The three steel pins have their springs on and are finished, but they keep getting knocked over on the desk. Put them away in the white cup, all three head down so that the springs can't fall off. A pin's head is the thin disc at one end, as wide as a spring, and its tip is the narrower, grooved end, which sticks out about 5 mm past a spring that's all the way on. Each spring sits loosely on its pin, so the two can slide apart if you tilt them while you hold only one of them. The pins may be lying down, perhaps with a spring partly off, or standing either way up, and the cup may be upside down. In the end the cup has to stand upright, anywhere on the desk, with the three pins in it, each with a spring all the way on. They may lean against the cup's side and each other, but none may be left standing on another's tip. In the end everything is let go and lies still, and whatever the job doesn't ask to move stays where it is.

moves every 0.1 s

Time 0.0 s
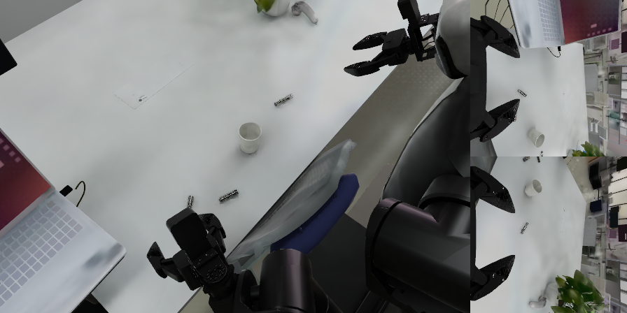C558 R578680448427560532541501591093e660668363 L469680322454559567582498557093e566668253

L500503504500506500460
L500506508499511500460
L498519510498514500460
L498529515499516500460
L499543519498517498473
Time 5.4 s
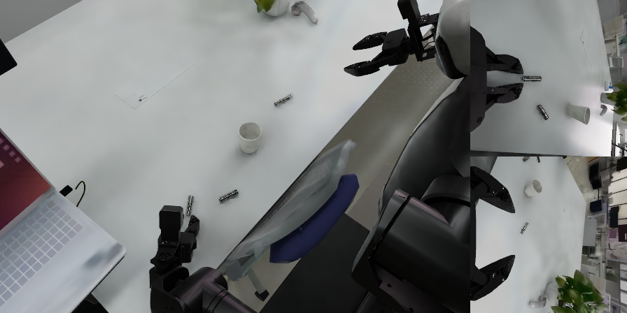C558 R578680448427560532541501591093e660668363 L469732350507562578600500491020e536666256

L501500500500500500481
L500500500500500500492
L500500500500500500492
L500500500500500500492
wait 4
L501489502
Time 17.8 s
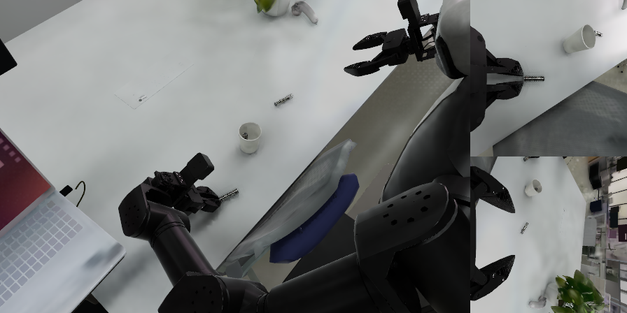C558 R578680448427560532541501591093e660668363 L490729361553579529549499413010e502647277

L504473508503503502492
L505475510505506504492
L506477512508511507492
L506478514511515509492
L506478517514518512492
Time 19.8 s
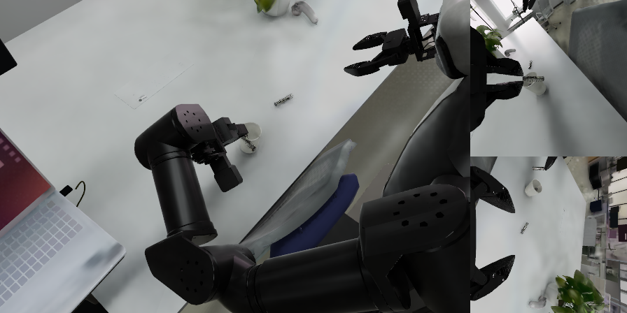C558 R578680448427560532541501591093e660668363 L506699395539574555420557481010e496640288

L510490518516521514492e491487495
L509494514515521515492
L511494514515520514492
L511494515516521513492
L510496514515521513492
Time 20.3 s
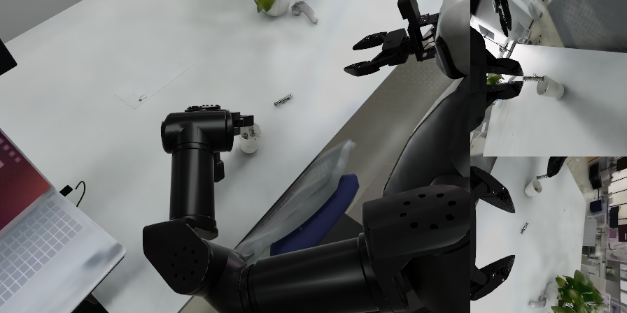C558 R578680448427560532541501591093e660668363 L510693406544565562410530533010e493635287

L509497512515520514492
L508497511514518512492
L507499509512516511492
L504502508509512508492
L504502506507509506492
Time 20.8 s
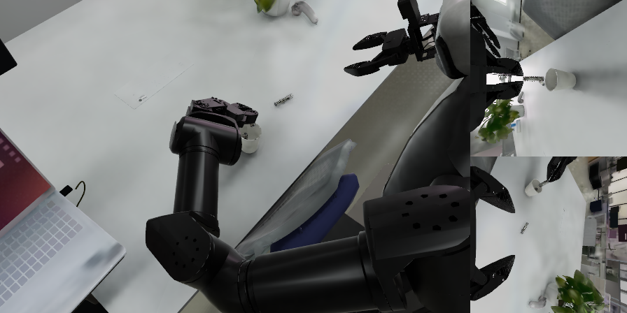C558 R578680448427560532541501591093e660668363 L514692411550561562420504560010e493634288

L502502503504504503492
hold
hold
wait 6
L503508502
L506517505501500500492
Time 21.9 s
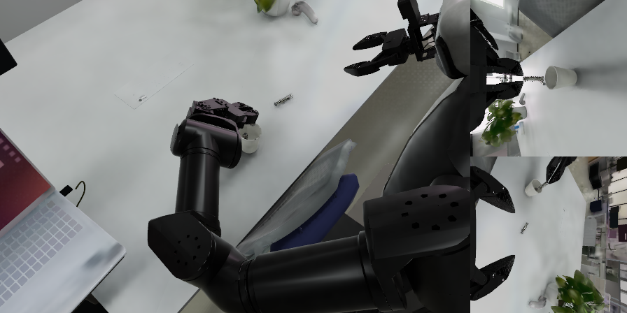C558 R578680448427560532541501591093e660668363 L515694412550559563422499563010e494636289

L505529502
L502535498
L499535496
L499532496
L499524497
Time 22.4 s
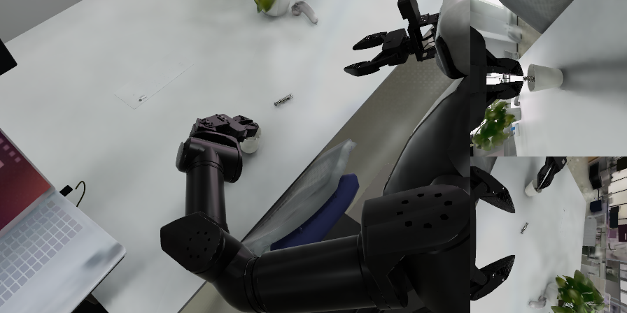C558 R578680448427560532541501591093e660668363 L515709412550559563422499563010e498641292

L500519497
L500510499
L501504499
L500501499
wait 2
L500501499500500500514
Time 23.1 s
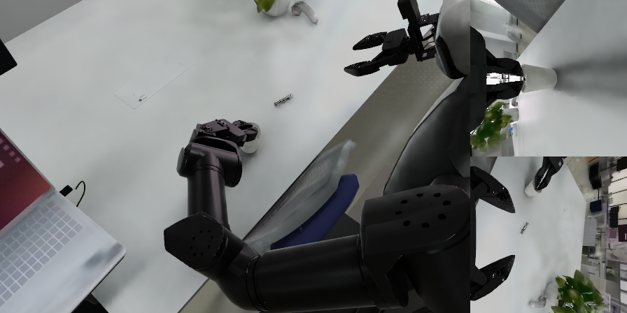C558 R578680448427560532541501591093e660668363 L515713412550559563422499563010e499643292

L500500499500500500506
hold
hold
hold
hold
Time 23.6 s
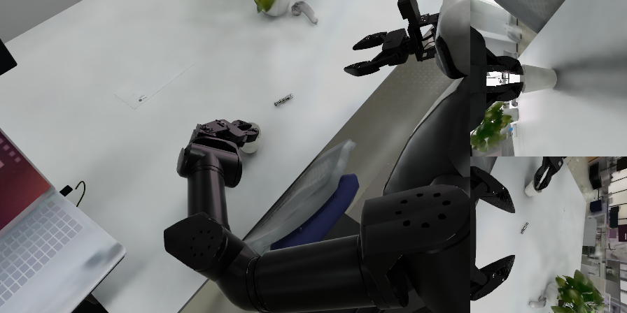C558 R578680448427560532541501591093e660668363 L515713412550559563422499563016e499643292

R497501501500494499460 L499489501
R493502502500488498460 L498478501
R489511506501484497460 L484467509
R484519507501481497465 L472464516
R480530508500479497479e510490540 L463467521
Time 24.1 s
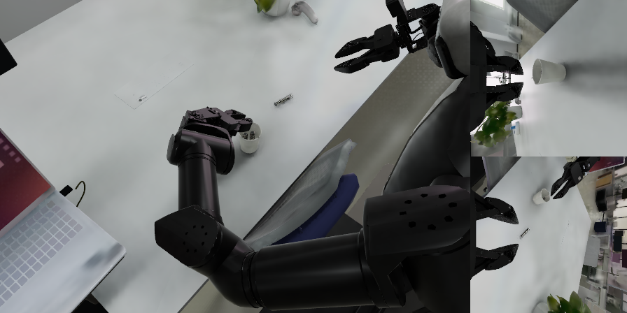C558 R571685450423562512515499599042e664665377 L508702414551560562423500563016e497638294

R476535509500478497488e505489545 L462471522
R476541510500478495500 L465477519
R473542508500476495500 L469481517
R472543508500477496500 L483489510
R473543509500478496500 L494494505
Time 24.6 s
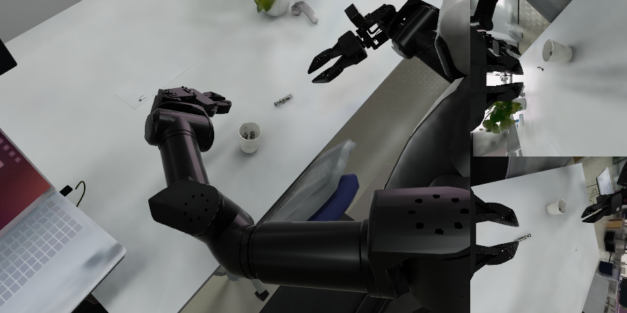C558 R558705454428567481472497596034e659660400 L496694421550559563422500563016e496633304

R476540508499480496500 L500498502
R478536508500482497500 L500498502
R482530507500484497500 L500498501
R485526506500487497500 L499498501
R487520504500491498500 L499498501
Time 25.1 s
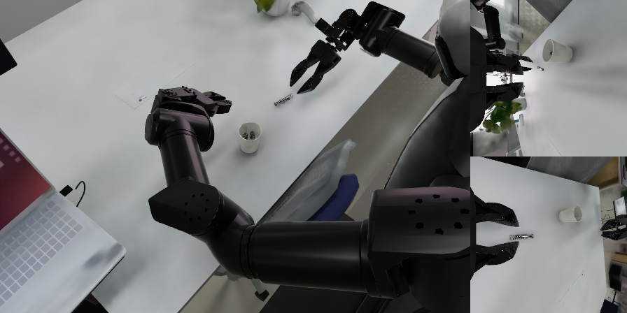C558 R548721457440570462445499584034e640655416 L496693421550559563422500563016e496633304

R491516501499494498500 L499498501
R496508501499497499500
R498502501
hold
hold
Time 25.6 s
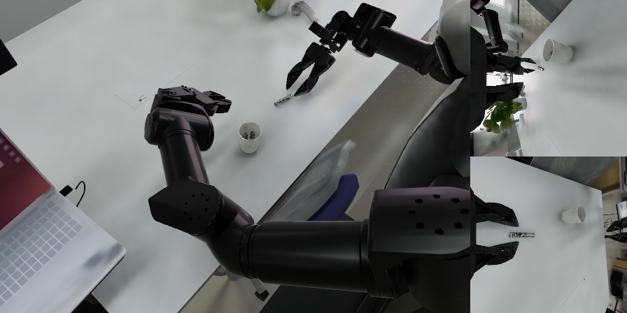C558 R547724458442571459442500582034e633653419 L495693422550559563422499563016e496632305

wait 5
R500502500
R499505500
R498506500
R498504500
R499504501
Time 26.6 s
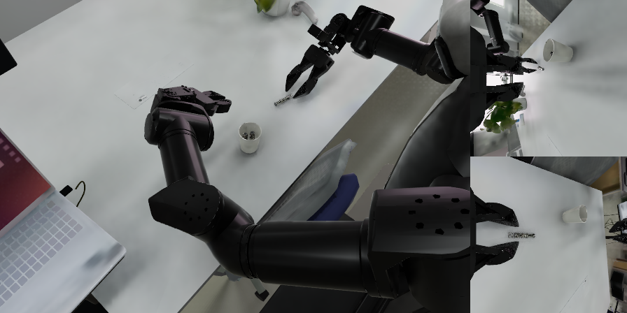C558 R546726457443571458442500581034e631653419 L495693422550559563422499563016e496632305

R499505501
R498505500
R498504500
R498505501501501500500
R498505501
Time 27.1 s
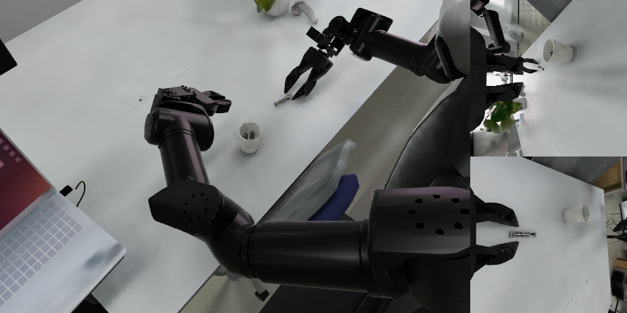C558 R546729457442571459442500582034e629653419 L495693422550559563422499563016e496632305

R499505500
R499505500
R499504501
R499503501
R500503501
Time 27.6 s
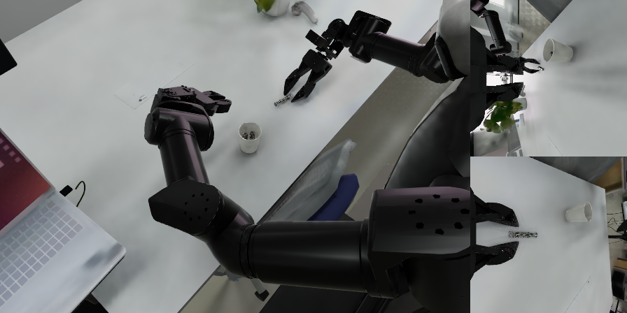C558 R545731457442571459442500582034e628652419 L495693422550559563422499563016e496632305

R499503501
R499504501
R499503501
R500504500
R500500500
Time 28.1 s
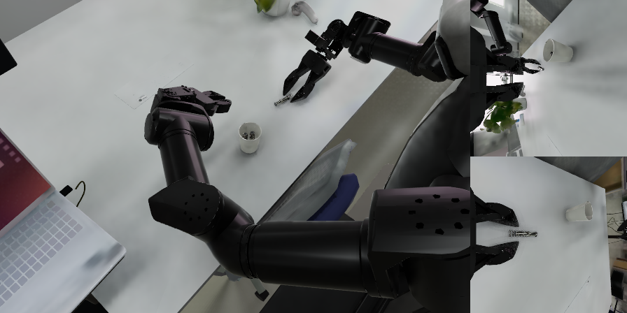C558 R545732457442571459442500582034e626652419 L495693422550559563422499563016e496632305

hold
hold
hold
hold
R502500502
R503499502
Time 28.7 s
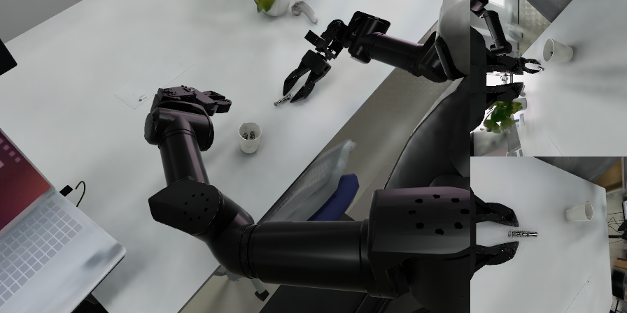C558 R545732457442571460442500582034e627652419 L495693422550559563422499563016e496632305

R502499502500501501466
R501499501500501501466
R500500500500500500476
R500500500500500500487
R500500500500500500487
R500500499500500500487
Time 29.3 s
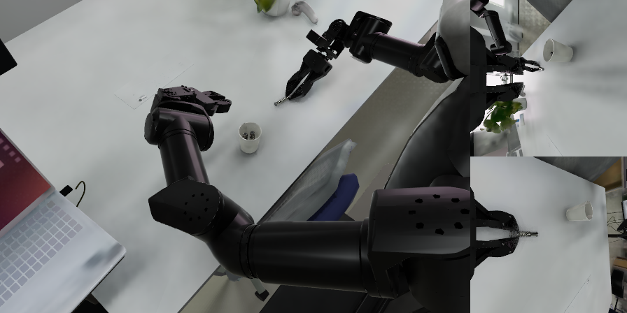C558 R546731457442571460443499582014e628652419 L495693422550559563422499563016e496632305

hold
hold
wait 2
R499494500498501502490
R499487499497501504490
R499485499495504509490
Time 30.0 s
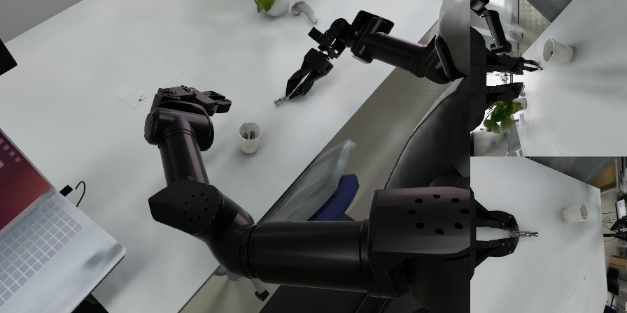C558 R545729457440568459444500583014e629653419 L495693422550559563422499563016e496632305

R498486499492507513490
R499489497490511516490
R498488495489514519490
R499491493489516521490
R499493493490516521490
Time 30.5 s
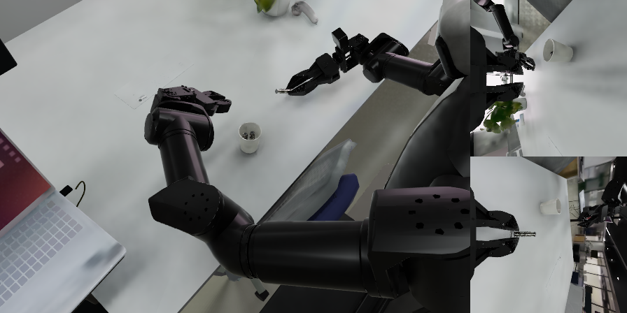C558 R544721455412534467464498593014e634659410 L495693422550559563422499563016e496632305

R498495493493518519490
R497495493495521517490
R498496488497524509490
R498498487499527502490
R499497484501527501490
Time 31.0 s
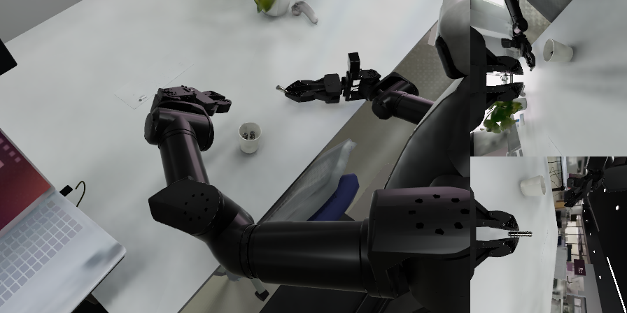C558 R541719453401516503503499600014e644669388 L495693422550559563422499563016e496632305

R499500481500527501490e527506441
R499504486498524493490e529498454
R497506482495518486490
R495500486494516484490
R495500489491516483490e505498485
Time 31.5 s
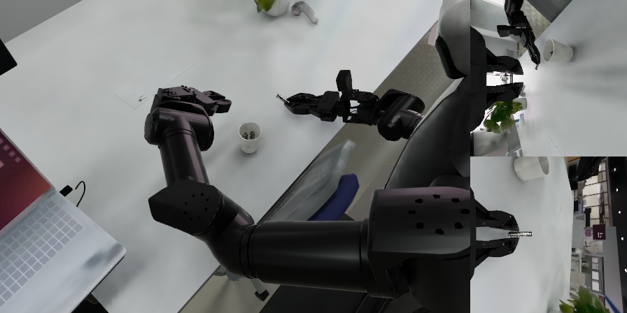C558 R542725448419540544548500588014e653670363 L495693422550559563422499563016e496632305

R494501492490514483490e496501500
R492501491490511483490
R491501494490510486490
R490499498491508489490
R493503501494505493490e484503520
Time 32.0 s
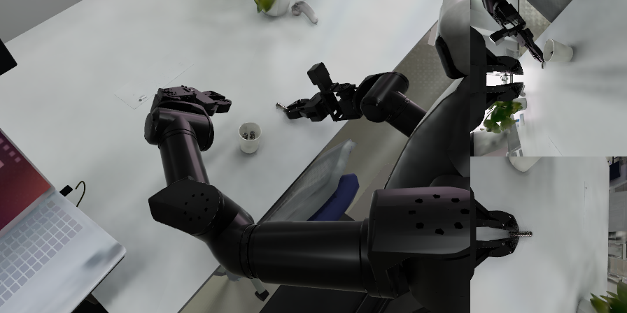C558 R543731444444568547563499577014e643672363 L495693422550559563422499563016e496632305

R492502502498502498490e498501522
R499505501
R498501499
R498499499
hold
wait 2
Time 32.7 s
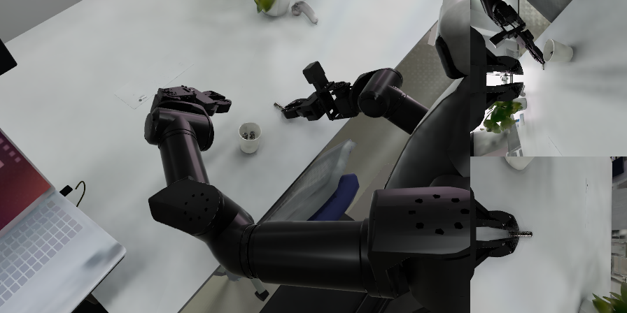C558 R541731445446570546565499576014e643672369 L495693422550559563422499563016e496632305

hold
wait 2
R500500500500500500515
R500500500500500500515
R500500500500500500512
R500500500500500500505
